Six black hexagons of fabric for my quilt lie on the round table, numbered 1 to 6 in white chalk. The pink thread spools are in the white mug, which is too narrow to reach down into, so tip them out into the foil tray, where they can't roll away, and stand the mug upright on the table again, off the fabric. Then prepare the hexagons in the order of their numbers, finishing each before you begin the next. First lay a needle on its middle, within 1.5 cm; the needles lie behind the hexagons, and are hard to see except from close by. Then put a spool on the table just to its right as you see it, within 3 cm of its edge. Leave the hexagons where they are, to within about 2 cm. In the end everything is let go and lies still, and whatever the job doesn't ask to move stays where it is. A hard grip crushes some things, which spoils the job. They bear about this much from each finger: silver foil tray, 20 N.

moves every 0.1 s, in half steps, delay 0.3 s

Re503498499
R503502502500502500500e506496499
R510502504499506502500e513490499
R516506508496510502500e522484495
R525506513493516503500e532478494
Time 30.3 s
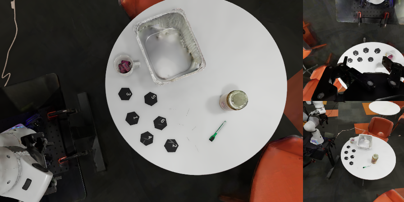C585 R436673223509599493470509595088e312626214

R534506517492520502500e545470493
R542506520489524502500e556464493
R550506522487526501500e566460497
R557508527486530503500e577456499
R562510533485532502500e586454503
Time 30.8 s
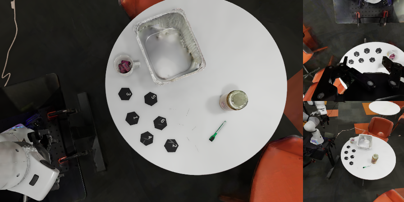C585 R438675225506599491476510597088e316624213

R565514539483534501500e593452507
R571518545479536499500e601454512
R572522551478538498500e607456518
R575528557477538495500e613458524
R575534565477540492500e617462532
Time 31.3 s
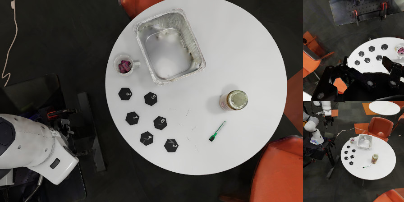C585 R447680231502598482496518598088e329617213

R575540572475540491500e621466541
R575544579474540488500e623472550
R573550587474540486500e624478558
R571556593474540481500e624486565
R568564598473538478500e622494573
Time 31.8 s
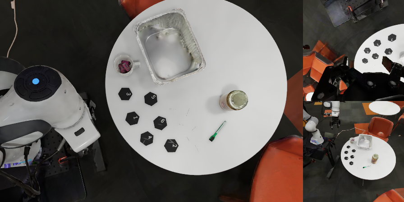C585 R457688243500595469520530593088e347611217

R562570604473538476500e619502581
R557576608475536472500e615510588
R549580612476534471500e608518595
R544586613478532467500e601526598
R536590615479530465500e594534602
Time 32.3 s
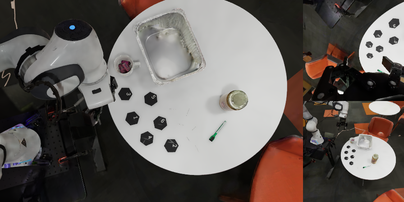C585 R466701261502589455546539580088e367610229

R528596615480528464500e587540605
R521600616483526463500e578548609
R516602612485524460500e568554610
R510604606488522459500e558558606
R504604602490522460500e549562605
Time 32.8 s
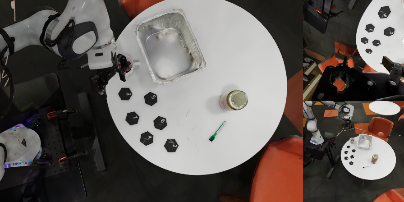C585 R469717279510582444565538566088e381613243

R498604596494520461500e541566600
R493602593496516462500e533568597
R489600588496514462500e525568592
R483596582498512463500e519568586
R480594575500512467500e513568580
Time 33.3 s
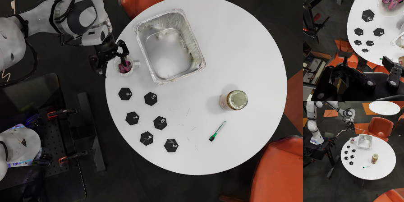C585 R466738298520575437580524555088e390623262

R479588570502510468500e509566572
R480582561502508471500e507562564
R482574555503506473500e504556557
R483566549503506476500e502552549
R486556541504504479500e500544540
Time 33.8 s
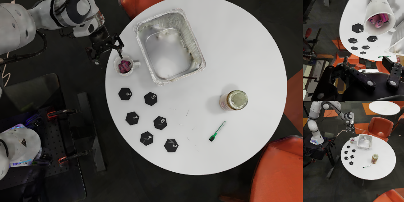C585 R459758312532568434588506548088e392635277

R489544536504504483500e500538533
R493534529504502486500e499528523
R499522523504502490500e502520515
R503510518504500493500e502512508
R506504513
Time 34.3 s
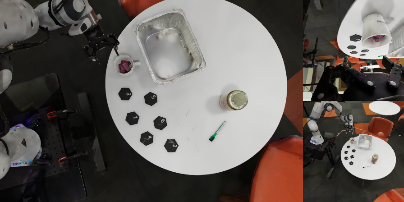C585 R454769317537564433589495545088e392642284

R507500512
R505500510
R505500510
R505500508
R501500506
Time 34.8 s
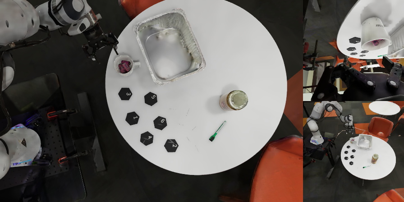C585 R454770319539564434589493545088e392644286

hold
hold
hold
hold
hold
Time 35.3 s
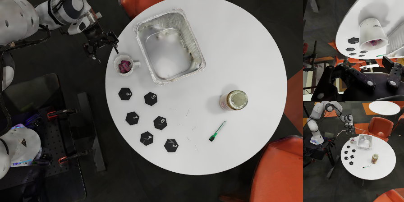C585 R455770320540564434589492545088e392644286

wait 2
R504508493499500502460
R509516487499500502460
R512524481499500502460
R514528478500500500460
R513530475500500500462e492510512
R514530474500500500471e487510513
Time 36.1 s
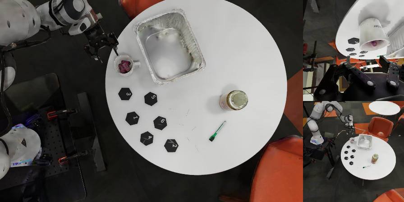C585 R455771319539564434589492545072e392644286

R511528471498500499480
R506526473497500501489
R500524474
R502522475
R498514480e474502514
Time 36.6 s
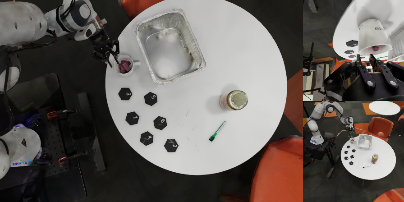C585 R459777315539564434589491545029e394647287

R500512481e470502517
R496510483
R495510485
R494506487
R496506483
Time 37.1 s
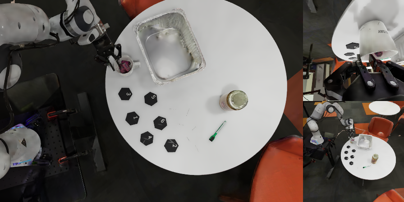C585 R461782313539564434589491545028e393650289

R499506483e470500514
R499508483e469502516
R495504485
R493500488
R494496491
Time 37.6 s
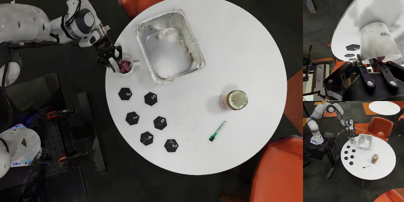C585 R462785311539564434589491544028e392651291

R495494492
R495492492
R495492492
R494492494
R494492494
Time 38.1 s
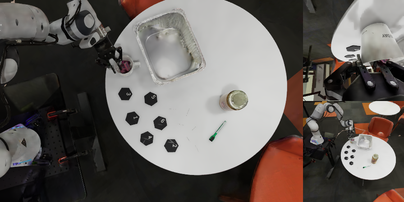C585 R462786311540564434589491544028e390652292

R495494497
R497494498
R498494499
R498494499
R498494499
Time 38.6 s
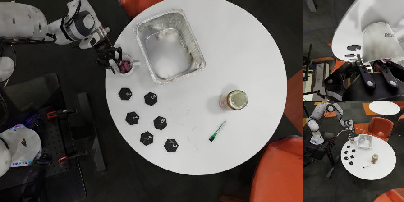C585 R461786310539564434589492545028e389652293

R498496499
hold
hold
hold
hold
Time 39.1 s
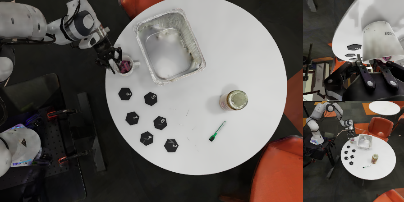C585 R461785310539564434589492545028e388651292

R502502501500502500472
R502502501500502500472
R502502501500502500475
R502502501500500500484
R502502501500500500490
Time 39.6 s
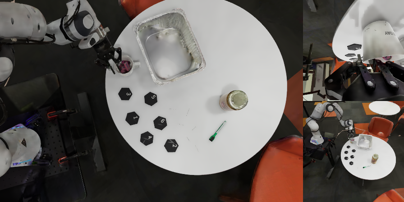C585 R461785310539564434589492545021e388651292

R502502501500500500490
R502502501500500500490
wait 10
R500484500
R502464501
R503426502511500505490
R505390503521500508490
R503360502534500517491e482368398
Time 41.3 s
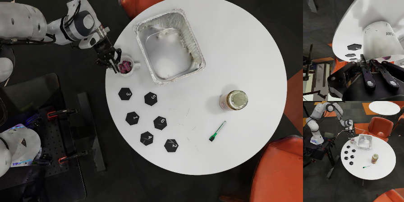C585 R461785310539564434589492545010e389649290

R498344496543500522491e477350372
R497342493549500524491
R498350489550500525491
R514380497549500524491
R529408507549500524491
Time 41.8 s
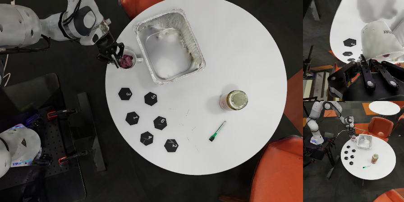C585 R465769313533576445590492543010e389638281

R525444509537500516491
R538472519531500515491
R546494532527500513491
R559502545529500514491
R554502542521500508491
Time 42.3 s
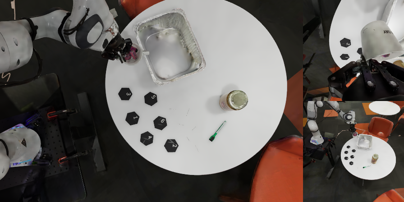C585 R473750314521593469591493540010e390624264

R566506545521500508491
R572510551522500510491
R584514558524500511491
R570512550519500507491
R575516550521502508491
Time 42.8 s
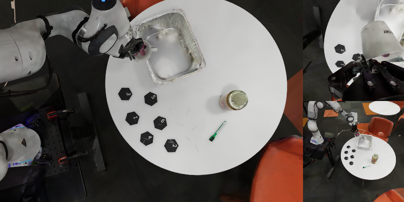C585 R482750318513598484592494538010e395626262

R576520556524502511491
R583522563527502513491
R568518550521500508491
R563532550526500512491
R555546554533500516491
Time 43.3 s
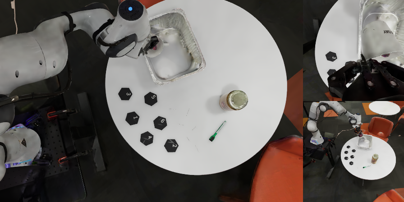C585 R497753325506600500593495536009e406634263

R545542552528500516491
R538558548533500516491
R526574548537500516491
R514562545531498515491
R512572541535498515491
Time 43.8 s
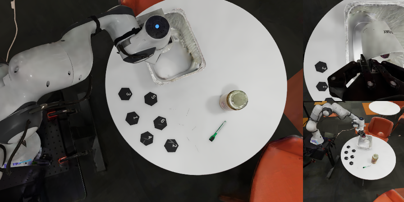C585 R507760329498598517594496534009e417643262

R508578543540500516491
R505562541532500513491
R504558538535500515491
R502552542539500518491
R497544546546500520491
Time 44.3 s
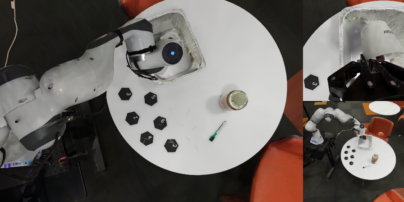C585 R509773333488591539594498534009e427654257

R494540543550500522491
R490530538547498523491
R487520535543498522491
R487508535538498522491
R485496535535496520491
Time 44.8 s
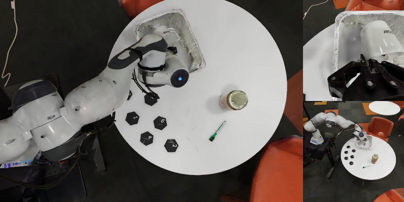C585 R510781336480577561594498533009e435665249

R482490536533496519491
R480486535533496519491
R481480530533496519491
R481474526534496522491
R482466521534496522491
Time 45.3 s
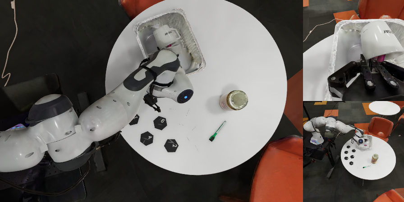C585 R510781338475562574595500532009e440673242

R481460519535496523491
R480464520530496519491
R478472519527494517491
R476486523517494514491
R472498525511494512491
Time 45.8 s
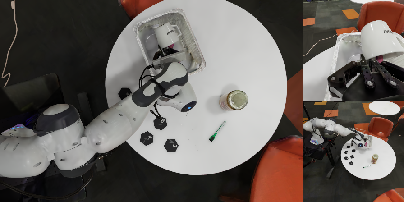C585 R511773338470543585595501532009e442679236

R471504527506494509491
R471506527505494508491
R471506524504494509491
R472506522504494509491
R475510520502496508491
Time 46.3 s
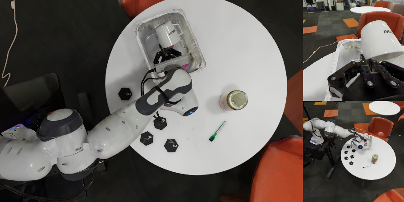C585 R512770338469537588595501532009e442681233

R485510516
R492508509
hold
R503500495
R503498492
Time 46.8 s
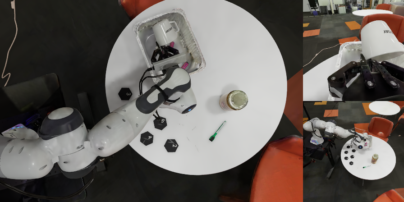C585 R508771341466533588594503535009e442683234

R502498494
hold
hold
hold
hold
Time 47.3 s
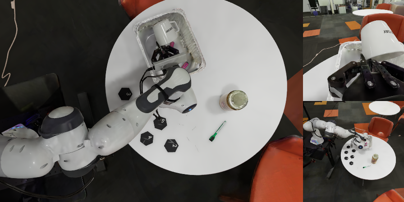C585 R508771341466533588594504535009e442683235

R497494498493500496491
R498490496487500494491
R499480494474500488491
R498472492463500484491
R496466488452500479491
R491462485445498474491
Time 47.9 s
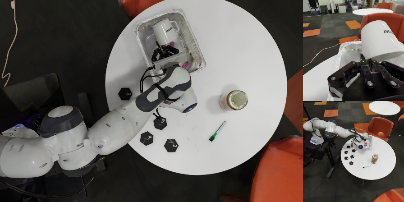C585 R509770341466535587594504535009e442681236

R488462478442500472491
R488464474442500472491
R483468468442500472491
R479472463442500472491
R468478458445500472491
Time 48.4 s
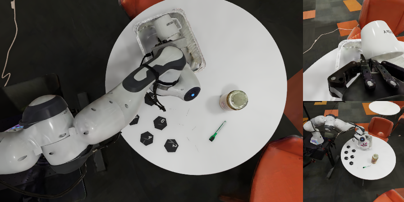C585 R510762342472562573594502534009e436664243

R458480454445500472491
R440484445446500470491
R427486439446498470491
R413488435448498469491
R405488433448496469491
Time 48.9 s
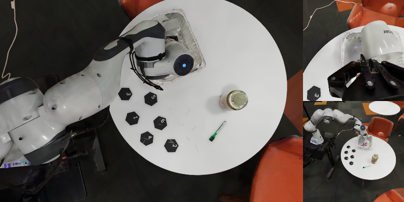C585 R507757338481584550594501534009e427649251

R426492445463496476491
R424490444466496476491
R425490443462496474491
R441494451471494479491
R431490456469494478491
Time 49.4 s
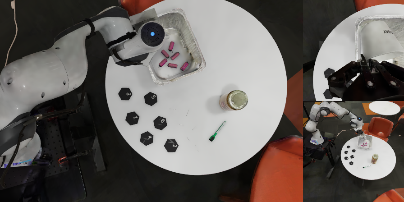C585 R494754331493597522594499535009e412635257

R425488457466492476491
R440490464472492477491
R430488465469490478491
R422486459465490477491
R438490463473490483491
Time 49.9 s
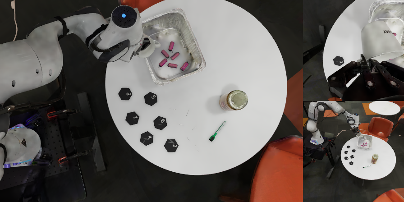C585 R482753322505600497594497534009e401627259

R431492463469490482491
R430496460462488481491
R433510460455488478491
R435524468453488477491
R452548479451488476491
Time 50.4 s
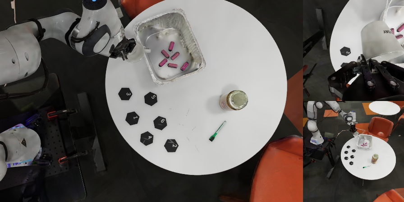C585 R471751315515596476593494536009e392623261

R471570486451488476491
R487590494450488475491
R499602502450488475491
R507606512456488479491
R513602518466488486491
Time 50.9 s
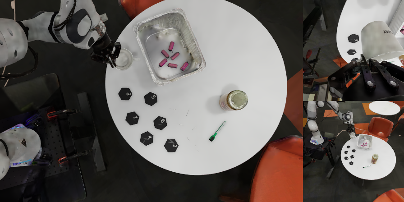C585 R460757308528582449592492538009e388627269

R516590520475488491491
R518570516481490493491
R516556515486490496491
R512548515491488499491e494546539
R507542514493488500491e488538533
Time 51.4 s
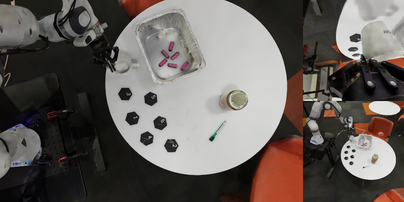C585 R459772308535568435591491540009e389639283

R503540514496488502491
R498544515497488505491
R498540515498488506491
R499542513500490507491
R499544513500490507491e487528525
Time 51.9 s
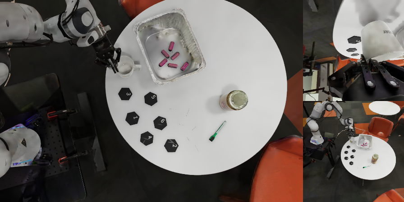C585 R461777308538563432591489540009e389646289

R499546513500490507491e484530525
R497540512498488506491
R496536514497486508491
R497532512499486509491
R500530512499486509491
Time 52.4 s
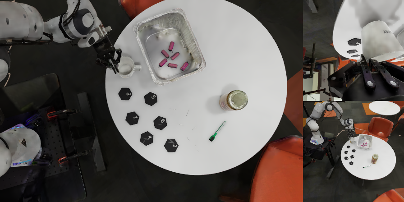C585 R461780308537563432591488539009e387648291

R501528510498488511491
R499528509498488511491
R499524509499488509491
R498518506498492506491
R500510504500494504491
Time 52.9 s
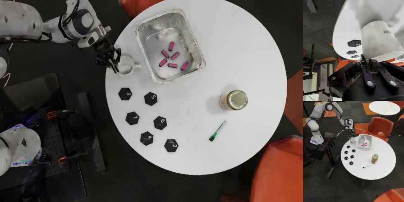C585 R461781309538563433590489541009e386649292

R500504504
R499504502
R499504502
R499504502
R497504501500500500521
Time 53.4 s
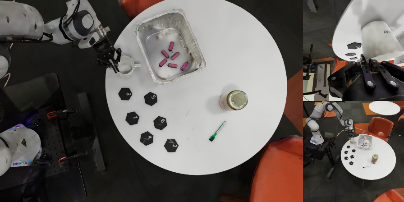C585 R461783309539564434589491544009e386650292

R497506501500500500521
R497506501500500500521
R500504500500500500512
hold
hold
